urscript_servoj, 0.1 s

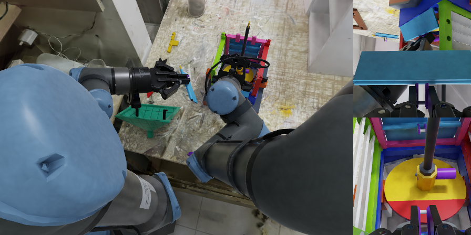R joints -37 -120 -127 3 55 51, 557 4 161, 67 -7 -74, -11 -99 -1, 13. L joints -52 -91 -140 -64 26 -67, 460 149 281, 41 -82 -40, 88 47 -7, 13. Camera 91 7 885, 36 21 -91, 23 -96 -13
servoj([-0.6535, -2.0975, -2.2188, 0.0458, 0.9601, 0.8825]) # right
rq_move(218) # right
servoj([-0.9040, -1.5881, -2.4514, -1.1133, 0.4593, -1.1733]) # left
rq_move(218) # left

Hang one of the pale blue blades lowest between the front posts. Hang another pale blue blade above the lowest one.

servoj([-0.6647, -2.1040, -2.2240, 0.0834, 0.9788, 0.8369]) # right
rq_move(255) # right
rq_move(255) # left
